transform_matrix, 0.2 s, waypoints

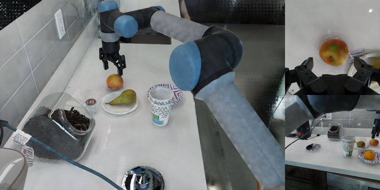R 739 -452 81, 0 1 -100, -89 46 1, 85. Camera 357 480 666, 21 -79 -58, -97 -26 0
matrix: -0.457 -0.889 -0.004 0.739 -0.889 0.457 0.008 -0.452 -0.006 0.007 -1.000 0.081; gripper: 0.085

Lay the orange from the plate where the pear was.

matrix: -0.456 -0.890 -0.003 0.736 -0.890 0.456 0.007 -0.453 -0.005 0.006 -1.000 0.058
